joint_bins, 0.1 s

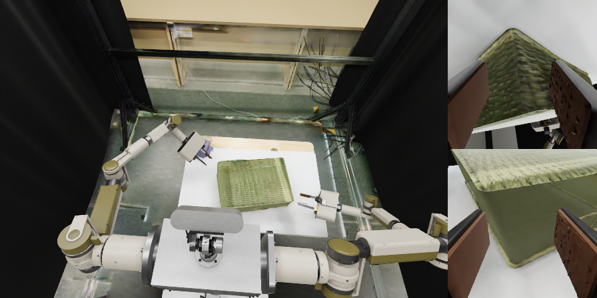R joints -46 12 -81 1 -64 47, 367 -416 110, 29 92 -27, 95 -30 0, 45. L joints 17 80 -38 -130 75 -69, 566 93 102, -26 -67 -70, 84 -52 18, 42. Camera -102 -47 1304, 53 4 -85, 7 -100 0

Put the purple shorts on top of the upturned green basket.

133 124 125 126 128 133 135 122 131 127 141 132 140 128
